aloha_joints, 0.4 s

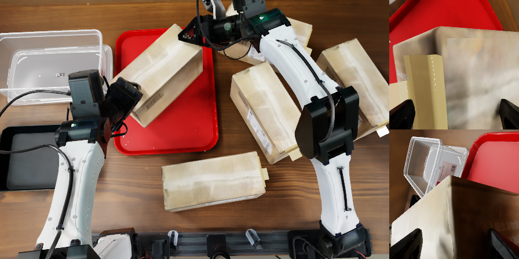R joints 20 138 127 -36 -46 25, 511 80 193, 16 85 -51, 32 -53 -78, 56. L joints 6 77 54 -29 15 -46, 359 233 181, 62 -22 -75, 51 -61 60, 72. Camera 34 67 920, 30 1 -95, -4 -100 -2
[0.104, 1.341, 0.936, -0.498, 0.261, -0.805, 0.75, 0.357, 2.411, 2.213, -0.637, -0.804, 0.437, 0.59]

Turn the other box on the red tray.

[0.022, 1.274, 0.692, -0.265, 0.193, -0.917, 0.75, 0.375, 2.469, 2.080, -0.538, -0.872, 0.381, 0.59]
